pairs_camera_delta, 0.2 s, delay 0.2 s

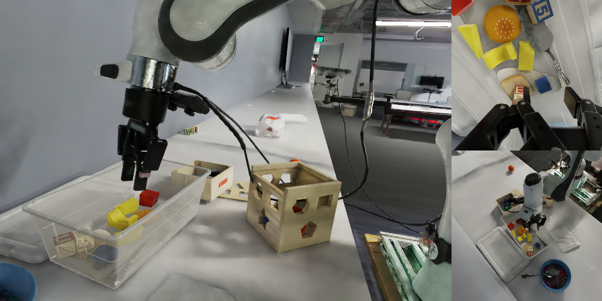R -172 55 521, -20 97 15, 68 25 -69, 48. Camera 357, 8 -96 -29

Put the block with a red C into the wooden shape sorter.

position x=-62 y=+23 z=-14 rotation rx=-5.4 ry=+4.2 rz=+7.6
